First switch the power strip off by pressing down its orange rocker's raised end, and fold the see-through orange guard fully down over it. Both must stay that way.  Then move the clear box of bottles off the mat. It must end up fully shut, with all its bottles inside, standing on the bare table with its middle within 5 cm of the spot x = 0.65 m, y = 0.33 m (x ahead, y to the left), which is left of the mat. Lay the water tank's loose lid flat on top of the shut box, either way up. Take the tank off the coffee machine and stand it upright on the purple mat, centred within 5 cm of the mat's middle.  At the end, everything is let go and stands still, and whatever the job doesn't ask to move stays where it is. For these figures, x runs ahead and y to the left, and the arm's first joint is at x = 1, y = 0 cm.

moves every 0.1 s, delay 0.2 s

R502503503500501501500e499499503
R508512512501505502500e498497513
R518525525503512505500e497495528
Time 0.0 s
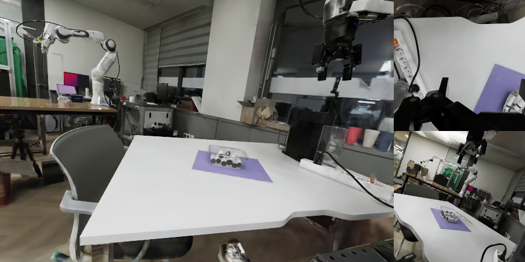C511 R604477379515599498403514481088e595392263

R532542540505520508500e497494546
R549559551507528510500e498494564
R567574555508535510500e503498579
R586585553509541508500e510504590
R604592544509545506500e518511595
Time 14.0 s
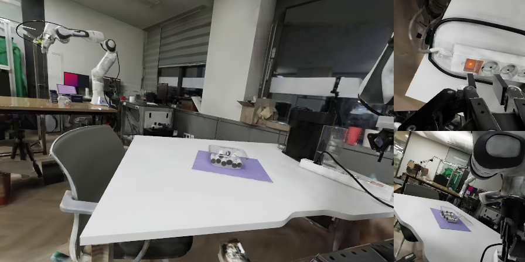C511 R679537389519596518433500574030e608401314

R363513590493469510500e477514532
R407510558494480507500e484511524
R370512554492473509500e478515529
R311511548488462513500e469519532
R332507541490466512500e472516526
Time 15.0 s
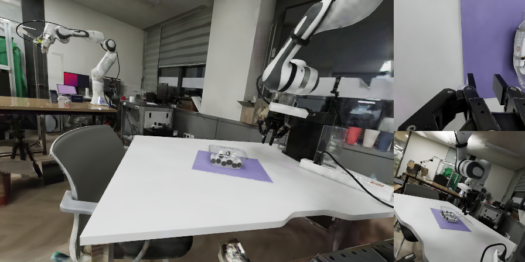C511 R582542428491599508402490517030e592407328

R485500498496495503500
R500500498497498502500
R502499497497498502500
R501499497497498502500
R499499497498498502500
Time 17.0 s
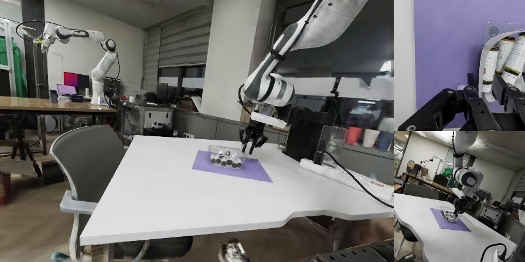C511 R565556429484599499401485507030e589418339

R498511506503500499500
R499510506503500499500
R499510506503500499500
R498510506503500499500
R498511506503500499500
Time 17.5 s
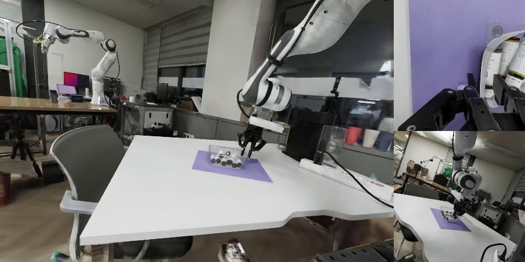C511 R564561429484599498401484507030e589421341

R498510506503500499500
R499507505503500499500
R499504505503500499500
R500502505503500499500
R500501505503500499500
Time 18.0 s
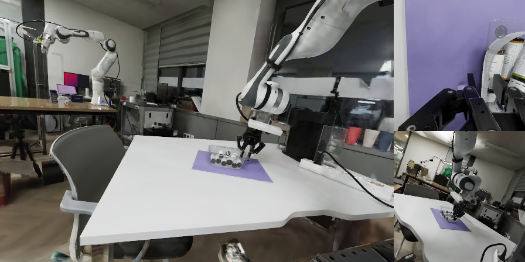C511 R564564429484599498402484507030e589422343

R500501505503500499500
R500501504503500499500
hold
hold
R501500498
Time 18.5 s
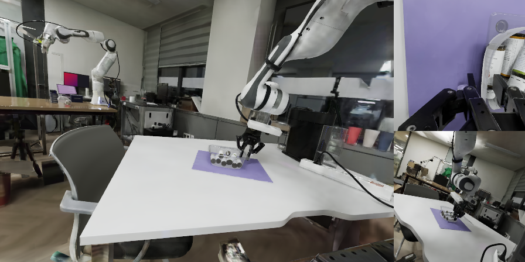C511 R564564431484599501401484507030e588423343

R501500497
R501500497
R501499497
R501499498
R501498498
R501498499
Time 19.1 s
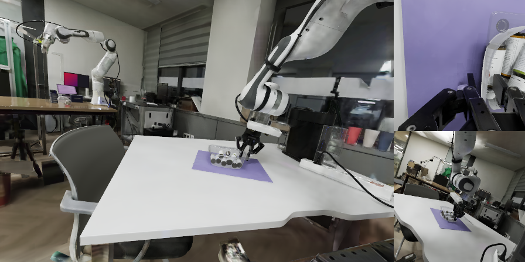C511 R563564431485599501401485507030e588423343

R501498499
R501498499
R500498499
R500498499
R500498499
R500498499
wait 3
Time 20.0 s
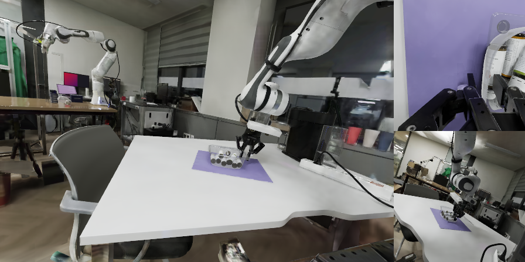C511 R564564430485599501401485507030e588423343

hold
hold
R500500500500500500470
R500500500500500500470
R500500500500500500473
R500500500500500500484
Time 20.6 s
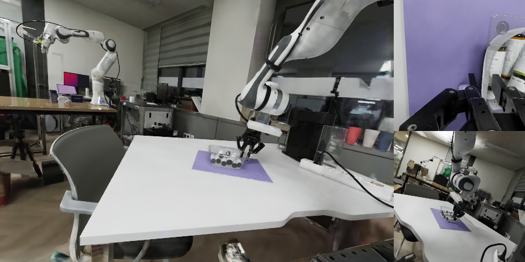C511 R564564430485599501401485507021e588422343

R499500500500500500494
hold
hold
hold
hold
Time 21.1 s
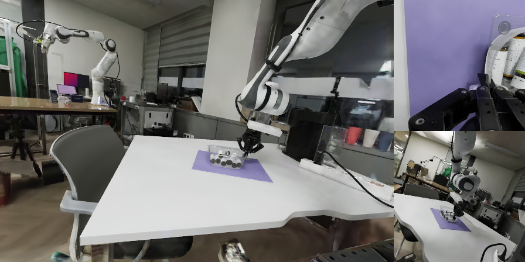C511 R564564430485599501401485507004e588422342

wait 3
R499483501
R499467501
R499451501
R500438499
R500448497
R501463495
R501480494
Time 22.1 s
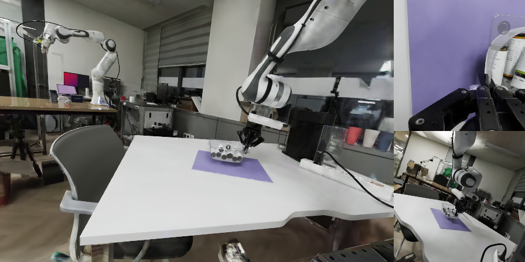C511 R564555432485599503401485507004e588418339

R501492494
R501496496
R500495498
R500494500
R500494501
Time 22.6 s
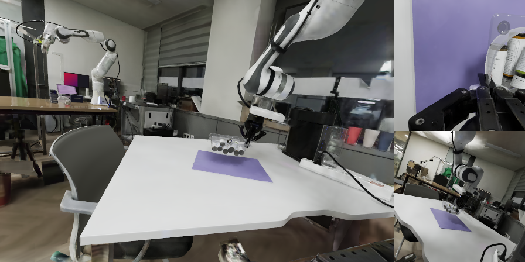C511 R564549430486599502401486507004e588414335

R500494502
R500496502
R500498502
R499500502
R499501502
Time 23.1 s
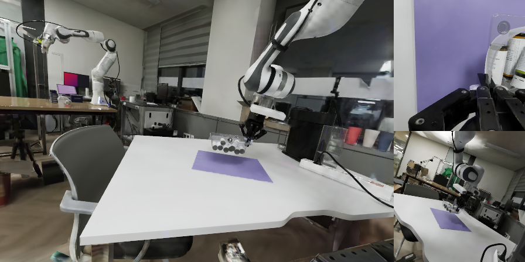C511 R564547430486599501401486507004e588413335

R498502501
R498502501
R498502501
R499502501
R500502501
R500502501
R500502501
R499502501
R499502501
R499501502
hold
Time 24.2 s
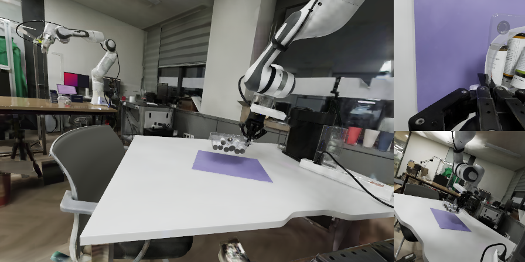C511 R564547430486599501401485507004e588413335

hold
hold
hold
hold
hold
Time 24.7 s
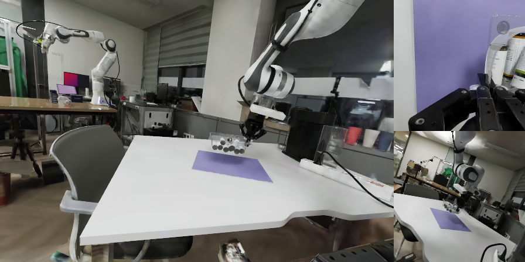C511 R564547431485599501401485507004e588414335

R485500495
R471500490500501500496
R458500486
R465500487
R464501485500503499496
R466501485501504499496
R463501483501504499496
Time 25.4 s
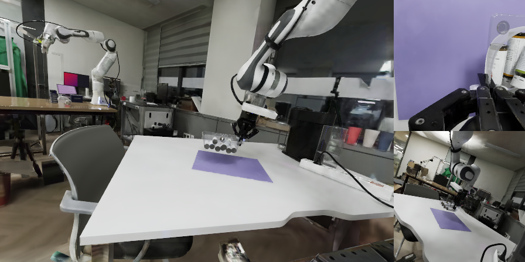C511 R553547428484599500401484507004e585414335

R472500487502503499496
R469499486502503499496
R468499486503504499496
R463499485503504499496
R472499487503503498496
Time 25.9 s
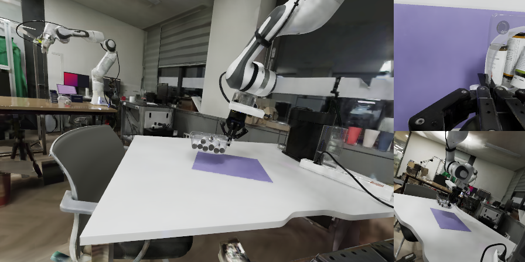C511 R539548424484599499402484510004e580414334

R469499486503503498496
R468499486503503498496
R464499486503503498496
R474499490503502498496
R472500490504502498496
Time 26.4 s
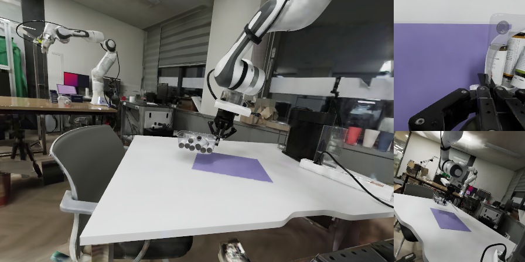C511 R525548419484599499402484514004e575414333

R470502491504503498496
R464504490504503498496
R473504493504502498496
R471511495504501498496
R471517497504501498496
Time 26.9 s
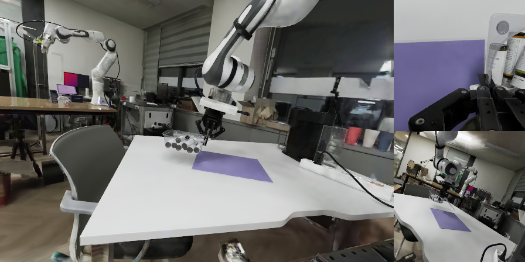C511 R512548413484599499403484517004e570414331

R473520499504501498496
R472525499504501498496
R474527500504501498496
R477526501504500498496
R482522503504500498496
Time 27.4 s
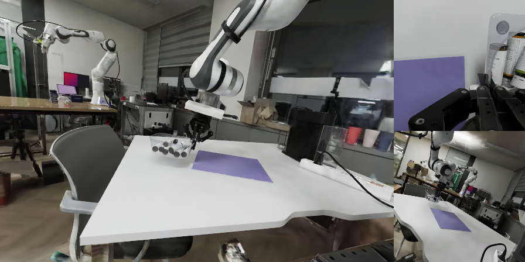C511 R500554408484599499403484518004e564418332

R487519505505500498496
R491516507505500498496
R494514507505500497496
R496512507505500497496
R497511507505500498496
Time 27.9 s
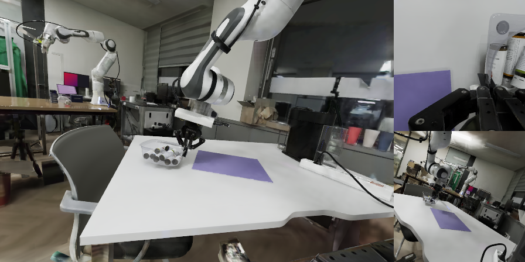C511 R494561406484599499403484518004e560423335

R498510507505500498496
R500511507505500498496
R501511507504499498496
R501509507504499498496
R501506507505499498496
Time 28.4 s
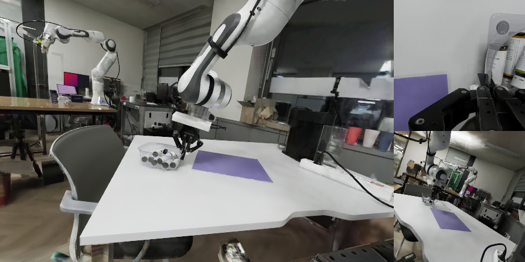C511 R492564406484599499403484519004e558425336

R502505506504499498496
R502505505504499498496
R502505505504499498496
R502505505504499498496
R502505504504500498496
R502504502503500499496
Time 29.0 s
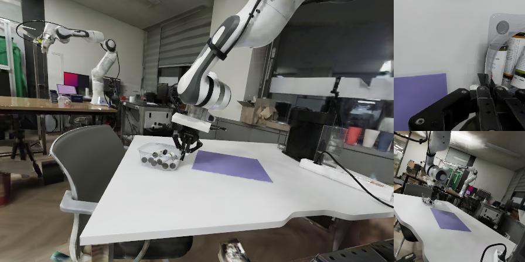C511 R492564407484599500403484518004e558426336

R502504501
R503503499
R503503499
R503503499
R503503499
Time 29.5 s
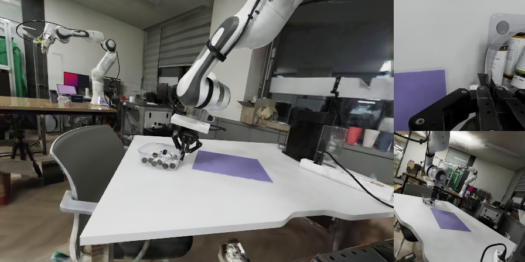C511 R492565408485599503403485517004e557426336

R503503499
R503503499
R503503499499500499526
R503503498499500499526
R503503498499500499524
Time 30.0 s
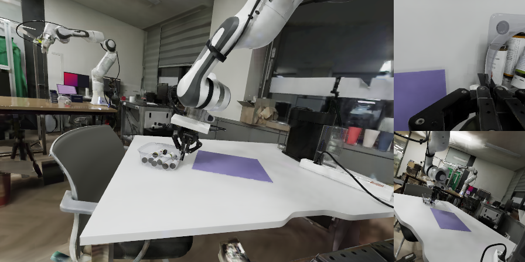C511 R492565409485599503403485517006e557426336

R501502498499500499514
R499499497
R498498498
R499497498
R500497499
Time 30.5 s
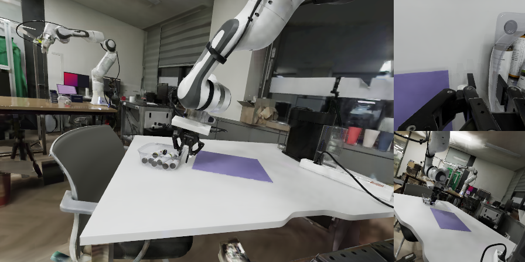C511 R493566408486599503403485517030e557427336

R500497500
R501497500
R501497500
R501498499
R504482498
R506467498
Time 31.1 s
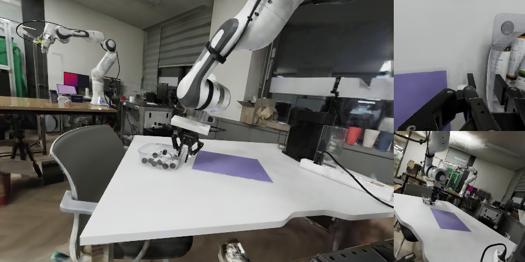C511 R492566409486599503403485517030e557426336

R511461505500499506500
R516462511501499511500
R523475518502498519500
R526489524503497524500
R524500529504496528470
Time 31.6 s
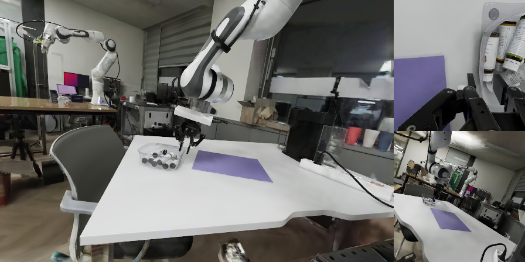C511 R494556412481598504403481517030e562423335

R520506532505496529470
R512512537506498530473
R505515541506499531484
R499519545506501532494
R494519548506502531500
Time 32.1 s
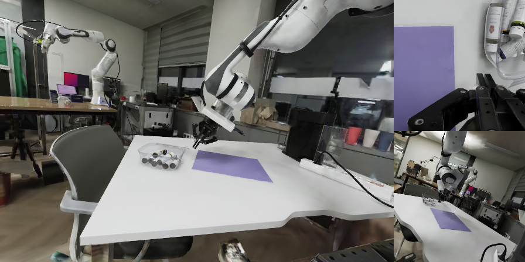C511 R505555423450586505415449512000e586428346

R492515543506503525500
R491516538506504521500
R490514532505503518500
R490512528504503515500
R492508524504503512500
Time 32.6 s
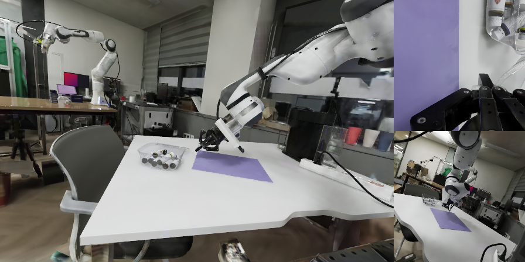C511 R506562433430571507430430509000e604446354

R494507519503503509500
R496506514503502507500
R497506511502502505500
R498506509502502504500
R499506508502502503500
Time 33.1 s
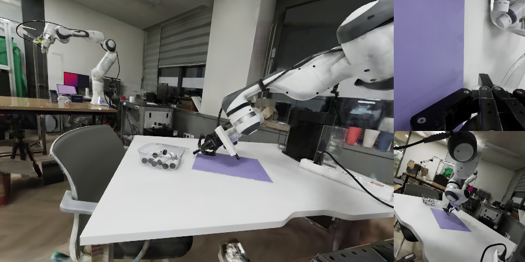C511 R504567437424564509436423509000e607458357

R499506508502501503500
R499505508502501503500
R499503508502501503500
R499501508502501503500
R499500507502501502500
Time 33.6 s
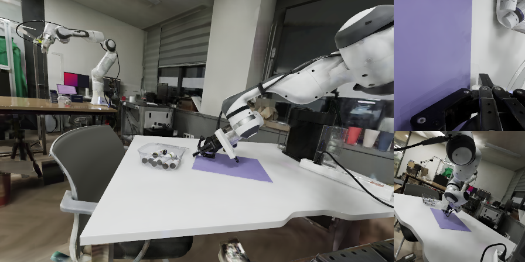C511 R504570438423563509437423509000e608460357

R498499507502501502500
R498498507502501502500
R498498506
R499499504
R500500503
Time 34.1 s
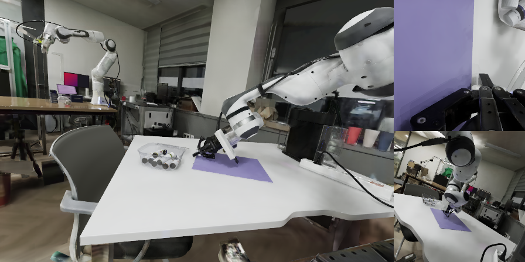C511 R504570439423563510438422509000e608461357

hold
hold
hold
hold
hold
